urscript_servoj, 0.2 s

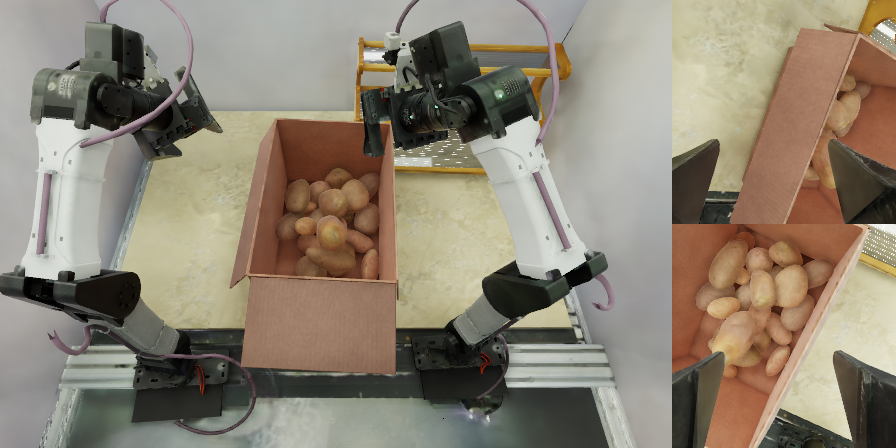R joints 25 92 124 -78 -2 9, 314 -145 362, 60 32 -73, 34 -93 -13, 88. L joints -11 97 126 -80 2 -33, 358 212 345, 61 -16 -78, 24 -90 37, 88. Camera -122 -17 859, 48 -4 -88, -6 -100 1
servoj([0.4311, 1.6105, 2.1686, -1.3667, -0.0325, 0.1517]) # right
rq_move(1) # right
servoj([-0.1923, 1.6897, 2.2059, -1.3988, 0.0360, -0.5797]) # left
rq_move(2) # left

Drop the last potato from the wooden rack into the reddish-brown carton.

servoj([0.4309, 1.6292, 2.1507, -1.3938, -0.0215, 0.1536]) # right
rq_move(0) # right
rq_move(1) # left
